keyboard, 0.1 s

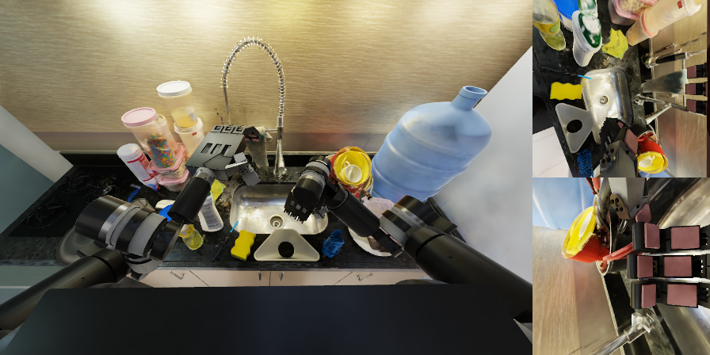R 228 639 450, 77 64 -7, -43 59 68, 0, tips -17 95 156, -15 79 110, -26 101 90, -23 120 67. L -55 394 386, 91 28 31, 40 -32 -86, 117, tips -33 -92 164, 54 -218 212, 49 -244 186, 46 -262 153. Base. Camera 724, 0 75 67, 100 0 0

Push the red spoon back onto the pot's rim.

R> d1 r1 w1 index -3 0 0
